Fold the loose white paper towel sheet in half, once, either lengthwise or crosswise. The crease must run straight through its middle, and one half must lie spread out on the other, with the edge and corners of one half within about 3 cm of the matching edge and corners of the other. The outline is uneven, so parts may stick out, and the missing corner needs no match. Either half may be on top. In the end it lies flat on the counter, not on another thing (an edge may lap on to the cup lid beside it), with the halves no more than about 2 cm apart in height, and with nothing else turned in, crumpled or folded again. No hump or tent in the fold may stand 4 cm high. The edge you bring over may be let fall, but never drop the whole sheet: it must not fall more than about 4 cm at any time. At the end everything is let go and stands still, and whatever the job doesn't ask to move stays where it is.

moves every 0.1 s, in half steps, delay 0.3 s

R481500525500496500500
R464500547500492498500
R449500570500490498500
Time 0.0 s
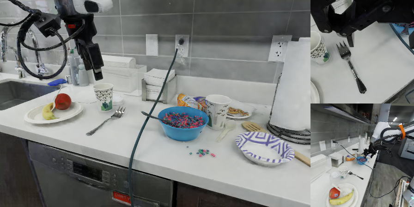C523 R453540390506598520443487581088e397446274

R456498568502492498500
R457498576502494496493
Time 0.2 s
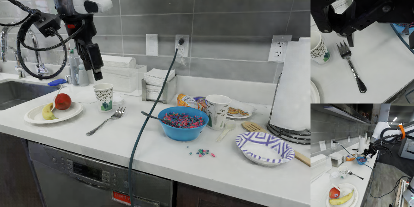C523 R452540391506598520443488581088e397446274

R459498578502492496493
R455498586500492496495
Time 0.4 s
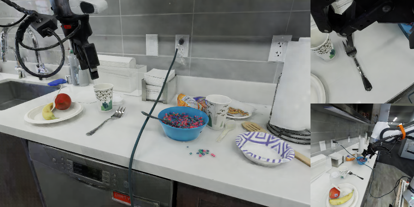C523 R448540395506598520440488579088e398446276

R465498573500494496500
R465500577500492496500
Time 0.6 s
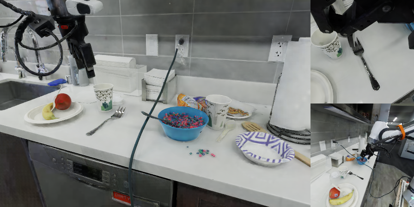C523 R444540399506598520438488578083e399445278

R463500581502492496500
R455500588502490494500
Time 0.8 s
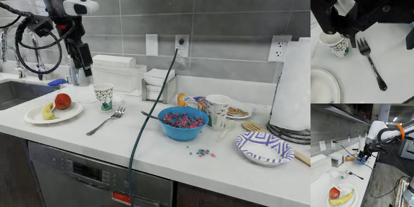C523 R440540404506598521436488576080e400445281

R463500575502492496500
R461502577502492496492
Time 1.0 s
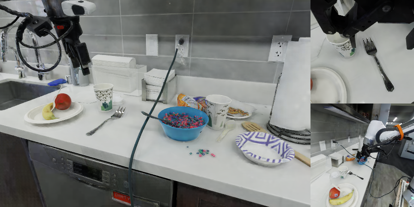C523 R437540409506598521434488574081e401445284

R461502581502492496492
R455502590502490496494
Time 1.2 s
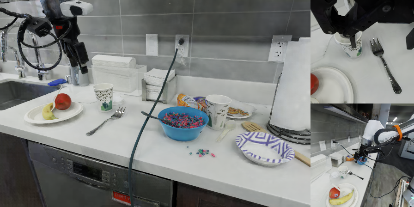C523 R433541414506598521432489572081e403446287

R463502577502492496500
R459504582502490496500
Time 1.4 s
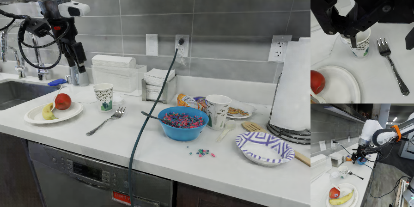C523 R429541418507597521430489570076e404446291

R459504584502490496500
R453504592502488496500
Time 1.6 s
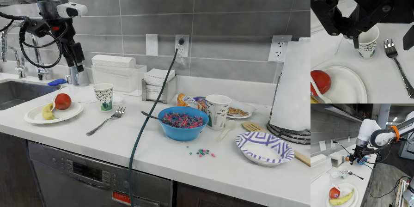C523 R426541423507597522428490568073e406447294

R461504577500492496500
R461506579500490496491
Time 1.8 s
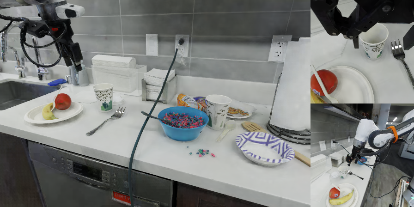C523 R423542428507597522426490566073e408447298

R459506582500490496491
R453506588500488496493
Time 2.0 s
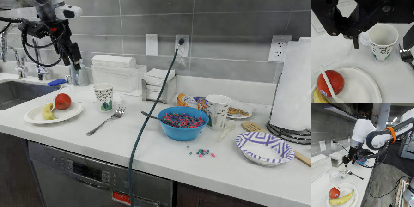C523 R419542433507597523423491563073e410449302

R463506573498492496500
R461508573498490496495
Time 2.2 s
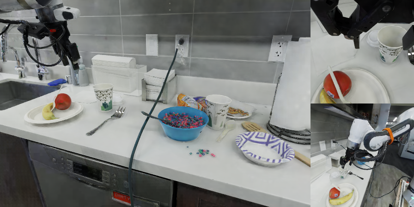C523 R415543438507597524421491561068e411450306

R461510577498488496495
R455510586498486494495
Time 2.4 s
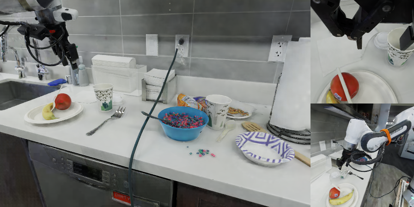C523 R412544443507597525419491558064e413452311

R463508571498490496500
R463512575498490496494
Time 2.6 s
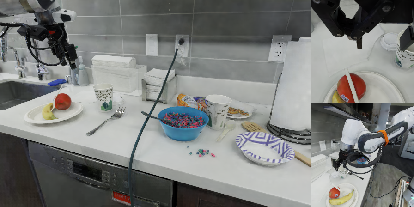C523 R408544448507597525417492555062e414454315

R463514579498488494494
R459516588498484492500
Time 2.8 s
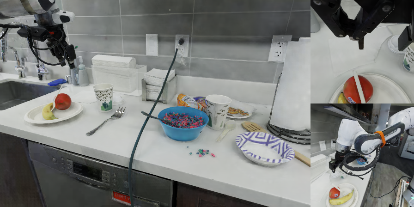C523 R405545453507596526415493552059e414457320

R467512575498488494500
R467518579498486494495
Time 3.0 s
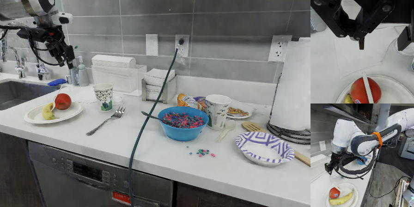C523 R401546457507596526413493549055e415460324

R469522581500484494495
R467526589500480492500
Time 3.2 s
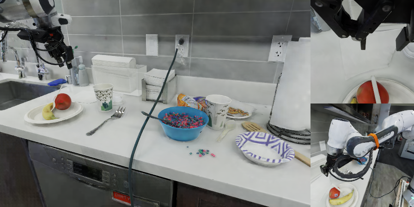C523 R398548462507596526411494546053e415463329

R475524575500484492500
R479540569498486492500
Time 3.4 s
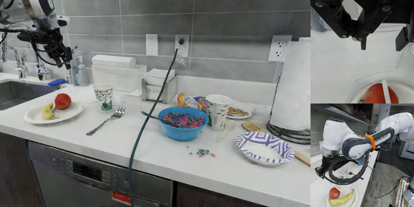C523 R394549467507596526410494543050e414467334

R484554565498488492500
R484566567498488492500
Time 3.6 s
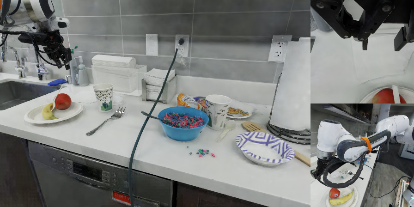C523 R391551472506596527408495539048e413471338

R490556554500490494500
R492562550500490494500
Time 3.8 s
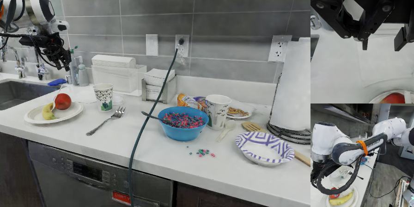C523 R388554476506596527407496537048e412476342

R496568548500492492500
R496572548502492492500
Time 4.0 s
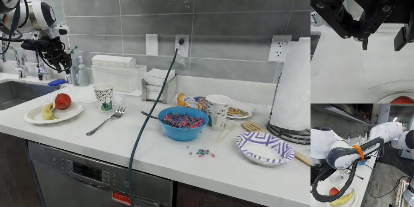C523 R387559479506596527406496534048e411481346

R496562544502492494500
R495556540504492494500
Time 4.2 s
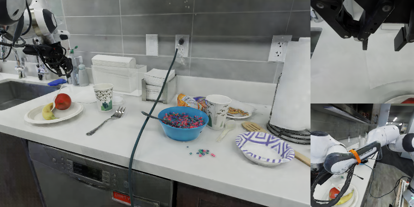C523 R385564482506596526406497533048e410485349

R499546540504492494500
R501540536504492494500
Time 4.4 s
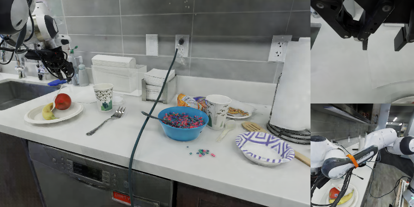C523 R384570484506596526405498532048e409489351

R503534534504494494500
R503528530506494494500
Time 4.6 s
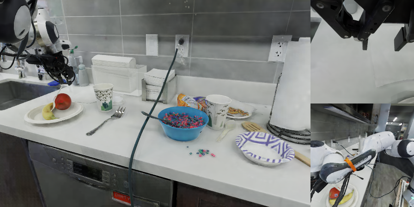C523 R383575485506597525405498531048e408493353

R505522528506494494500
R505518526506494494500
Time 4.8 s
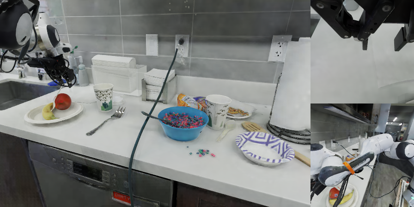C523 R383578487506597525405498530048e407496355

R507514524504494496500
R507514524504494496500
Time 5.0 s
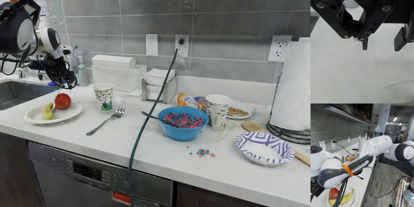C523 R382580487506597525404499530048e406498355

R507514524504494496500
R505510522504496494500
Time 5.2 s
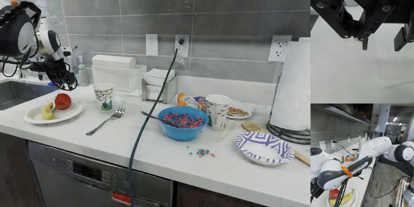C523 R382582488506596526404499529048e406500356

R505506518504496494500
R505500516504496494500
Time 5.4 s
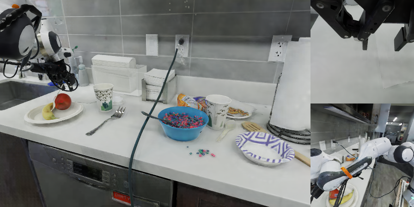C523 R382584489506596526404499528048e406502356

R507498514504496494500
R511496514504496494500
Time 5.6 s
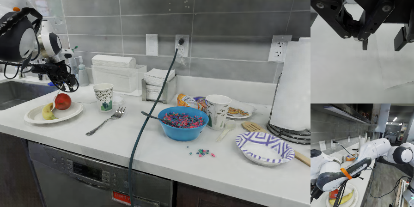C523 R382585489506596526404499528048e405503357

R511496514504496494500
R508498512
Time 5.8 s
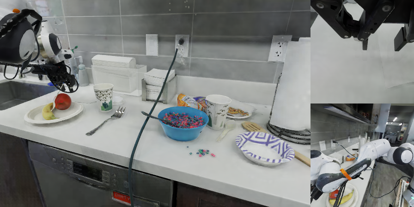C523 R381585489506596526404499528048e405503357

R504500508
R502500504
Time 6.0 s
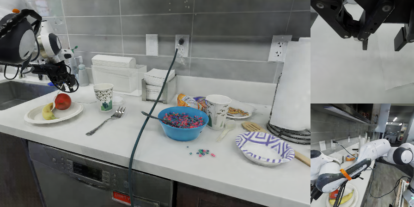C523 R382585490507596526404499528048e405504357

hold
hold
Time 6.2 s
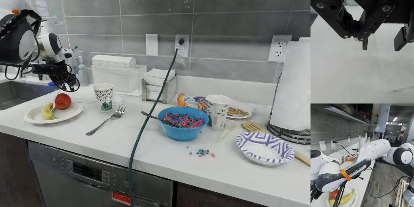C523 R383585491508596527404500527048e404504357

hold
hold
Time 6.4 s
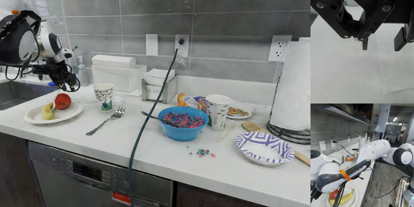C523 R383585491508596528404501526048e404505357

hold
R504504500
R506510502
R508512502
R508516504500498502500
R508518504
R508516504
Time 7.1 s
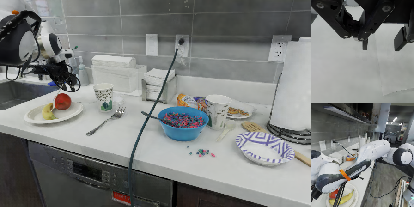C523 R383585491509596528404501526048e404505357

R506516504
R504518504
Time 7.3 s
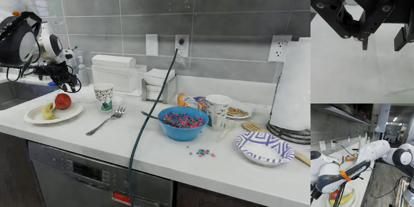C523 R384586492508596528403501526048e404505358

R502516502
R502518502
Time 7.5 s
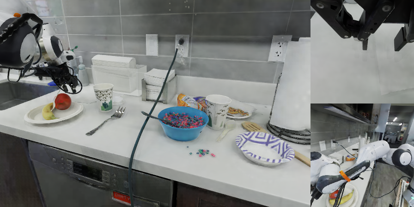C523 R384587492508596528403501525048e405506358

R502518502
R502516502
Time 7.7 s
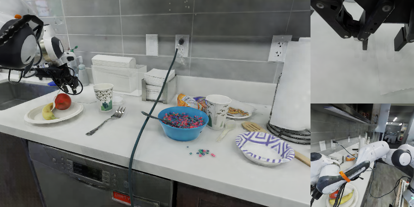C523 R384589492508596528403501525048e405507358

R502518502
R502518502
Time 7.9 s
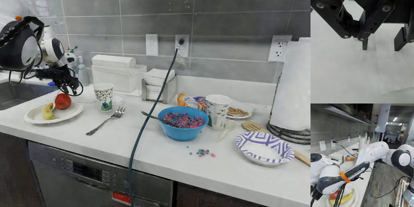C523 R384590492508596528403501525048e405507358

R500516502
R500518502
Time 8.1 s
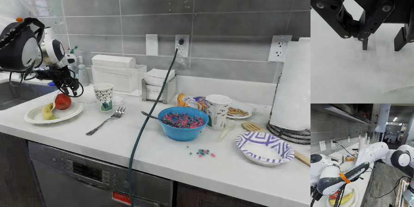C523 R385591492508596528403501525048e405508358

R500518502
R500518502
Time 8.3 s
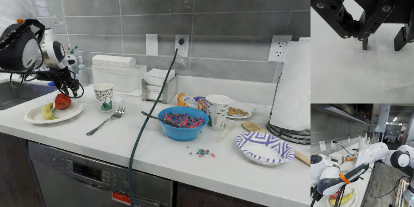C523 R385593492508596528403500525048e405509358

R500524502
R500530500
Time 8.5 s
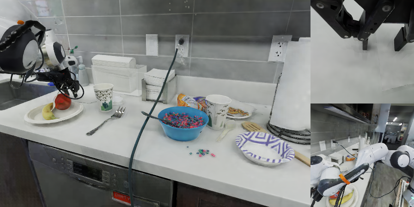C523 R385593492508596528403500525048e405509358

R500500500
hold
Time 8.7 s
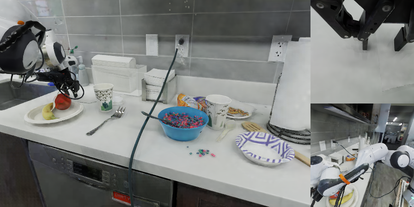C523 R385593492507596528403500525048e405510359

hold
hold
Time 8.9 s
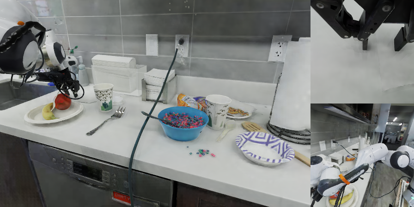C523 R385593493507596529403500525048e405510359

R500502498500500500460
R500502498500500500460
R500502498500500500460
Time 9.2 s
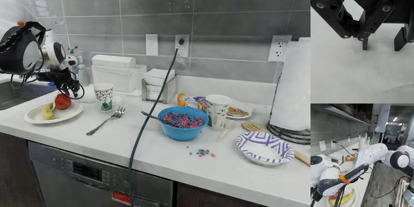C523 R385593493507596529403500525048e405510359

R500504496498500500464
R500504496498500500473
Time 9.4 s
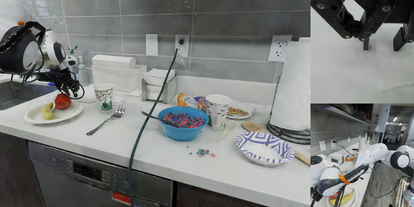C523 R385593493508595529403500525040e405510359

R502506496498500500483
R502506496498500500491
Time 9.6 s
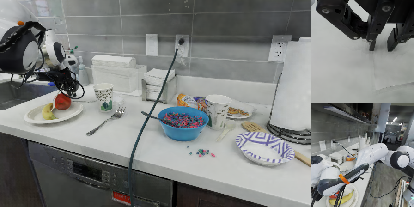C523 R385593493507595529403500525022e405510359

R502506496498500500491
R502506496498500500491
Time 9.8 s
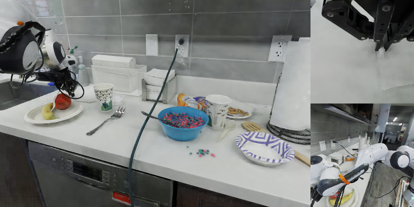C523 R384593493507595529403500525009e404510359

R502506496
R502506496
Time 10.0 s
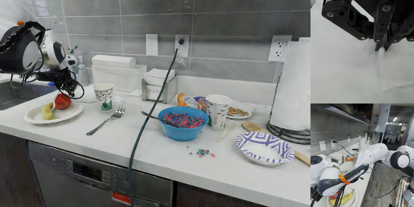C523 R384593493507595529403500525009e404510359

R502506496
R502506496
R502506496
R502506496
R502506496
R502506496
R502506496
R502506496
R502506496
R502506496
R500478496
R496450496496500504491
R490414498496500506491
R482380501498500510491
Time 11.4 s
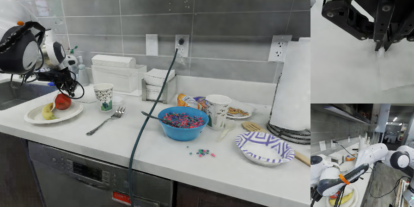C523 R384593493507595529403500525009e404510359

R476354499500500512491
R472342495503500514491
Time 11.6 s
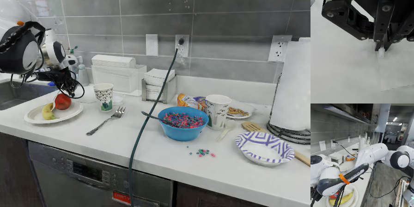C523 R385592493508596528403500525009e404510359

R480342491503500518491
R489346484503500520491
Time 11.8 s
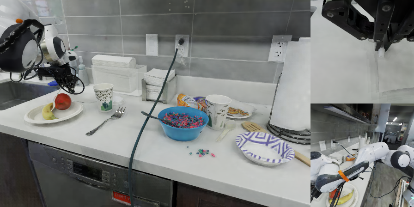C523 R385586494506596528403499525009e404508358

R497388484501498516491
R499428484500498512491
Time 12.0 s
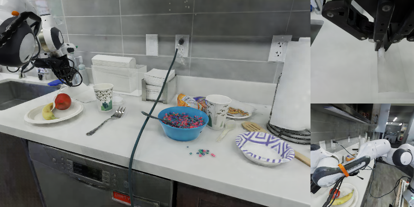C523 R383575494504596529403496526009e404505357

R493464484498498508491
R487482484
